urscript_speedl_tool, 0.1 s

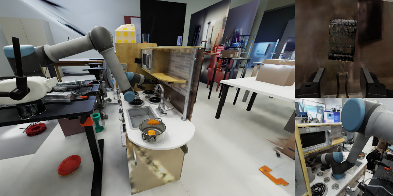R 74 281 1025, 77 32 55, -58 0 81, 36. Camera 405, 0 39 92, 100 0 0

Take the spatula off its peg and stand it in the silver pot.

speedl(in_tool([0.002, 0.004, -0.001, 0.01, -0.03, 0.01]), a=5)
rq_move(254)
